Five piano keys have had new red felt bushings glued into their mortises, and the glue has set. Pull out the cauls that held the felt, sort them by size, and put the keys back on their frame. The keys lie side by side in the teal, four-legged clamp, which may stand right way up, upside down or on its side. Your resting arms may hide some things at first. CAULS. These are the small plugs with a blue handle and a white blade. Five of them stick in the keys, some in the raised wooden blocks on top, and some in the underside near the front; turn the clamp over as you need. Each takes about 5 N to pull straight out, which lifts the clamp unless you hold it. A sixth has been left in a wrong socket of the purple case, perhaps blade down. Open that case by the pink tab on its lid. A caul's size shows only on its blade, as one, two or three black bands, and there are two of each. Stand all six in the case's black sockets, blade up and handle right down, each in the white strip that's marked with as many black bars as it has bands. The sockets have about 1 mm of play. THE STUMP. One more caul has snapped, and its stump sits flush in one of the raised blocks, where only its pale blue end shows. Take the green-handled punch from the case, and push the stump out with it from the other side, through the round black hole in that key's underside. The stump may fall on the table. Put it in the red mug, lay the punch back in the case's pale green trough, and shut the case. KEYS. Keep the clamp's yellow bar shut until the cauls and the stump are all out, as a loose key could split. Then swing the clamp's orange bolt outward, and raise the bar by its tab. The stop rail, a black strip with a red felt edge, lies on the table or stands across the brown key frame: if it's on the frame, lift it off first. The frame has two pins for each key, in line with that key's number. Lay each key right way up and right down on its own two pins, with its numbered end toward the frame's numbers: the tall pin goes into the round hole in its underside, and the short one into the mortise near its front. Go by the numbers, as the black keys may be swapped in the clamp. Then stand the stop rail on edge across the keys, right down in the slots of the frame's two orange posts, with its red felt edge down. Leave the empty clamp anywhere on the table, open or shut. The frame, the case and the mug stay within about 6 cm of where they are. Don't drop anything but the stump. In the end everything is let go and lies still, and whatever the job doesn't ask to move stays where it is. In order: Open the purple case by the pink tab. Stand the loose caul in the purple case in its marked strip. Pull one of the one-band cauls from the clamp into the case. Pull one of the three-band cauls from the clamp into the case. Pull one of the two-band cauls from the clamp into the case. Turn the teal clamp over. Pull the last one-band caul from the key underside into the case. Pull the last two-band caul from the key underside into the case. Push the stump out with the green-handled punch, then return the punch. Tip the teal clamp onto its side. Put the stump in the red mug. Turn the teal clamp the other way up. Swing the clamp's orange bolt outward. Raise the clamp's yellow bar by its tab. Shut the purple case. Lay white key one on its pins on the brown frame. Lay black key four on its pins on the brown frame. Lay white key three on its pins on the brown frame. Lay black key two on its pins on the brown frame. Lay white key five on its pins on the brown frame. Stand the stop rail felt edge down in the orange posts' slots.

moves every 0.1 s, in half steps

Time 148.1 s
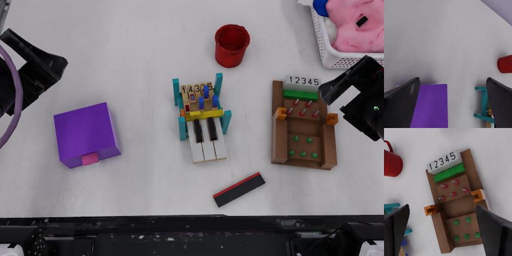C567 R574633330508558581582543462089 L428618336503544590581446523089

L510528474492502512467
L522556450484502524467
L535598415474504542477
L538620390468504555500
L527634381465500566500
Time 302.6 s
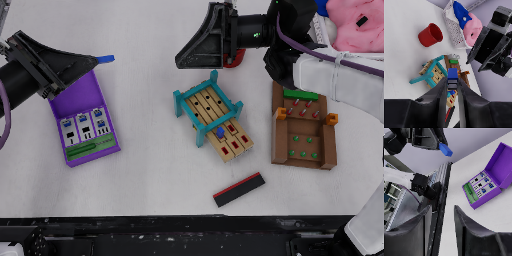C567 R490609336401497486487562578029 L454605333560518578556421476013

R566572430569442446500 L396662457414462593490
R582590410577434434500 L388660450413462598490
R597600392591422422500 L384664447410460602490
R613616374606408409500 L384658443409462604490
R627630353617396394500 L388646442420464596490
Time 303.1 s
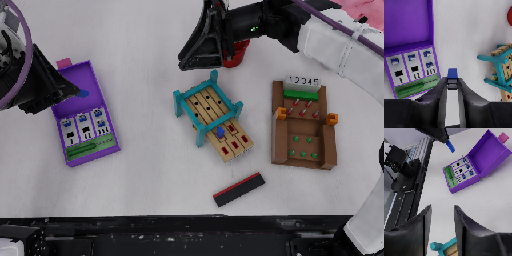C567 R492615339403518481490541591029 L439627329518574565589460521013

R644634335627384382500 L389630446433468588490
R644638327620378383500 L411616456452476567490
R645640331612376384500 L432602468471484547490
R636630358587392403500 L455594476482490530490
R620604397561414431500 L470598476488496519490
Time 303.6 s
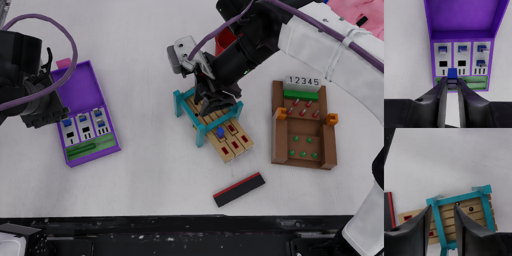C567 R502635320436571470461504592029 L428645324487588546593494538013

R594568439532446458500 L480576483491498514490
R562538477513474477500 L487550490495500511490
R540520487504490489500 L488530492495500509490
R530510484498496493500 L488526490495500509490
R525508481494500494500 L488528484491500508490
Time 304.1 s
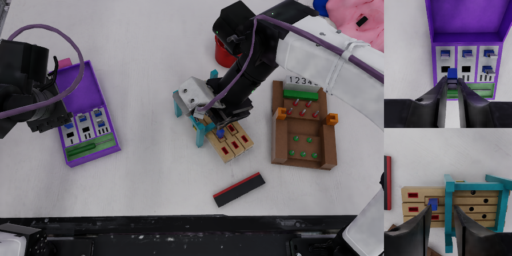C567 R509641318450582471446497584029 L427649325485587547592495538013

R523506480493500496500 L489528482491500508490
R521504481493502496500 L489528480489500507490
R515498486494502498500 L493520483492500506490
R509494492 L497510491
R503494497 L497502495
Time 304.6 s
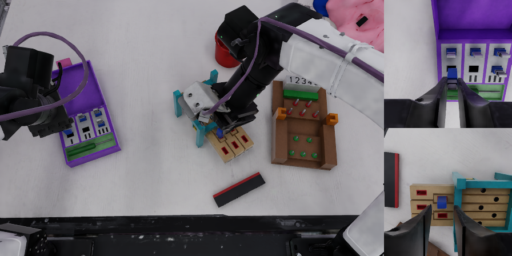C567 R511642316452582469446500584029 L426653323482588543592500538013

hold
hold
hold
hold
hold
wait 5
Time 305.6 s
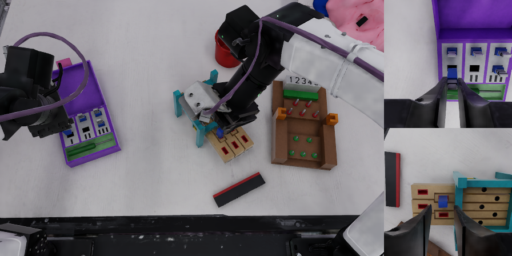C567 R512642315452582469446501584029 L426653323482588543592500538013

hold
hold
hold
R498520499499502496500 L501504503500502500490
R501538498496504492500 L501510503497504501490
R501538498498504493500 L501510503
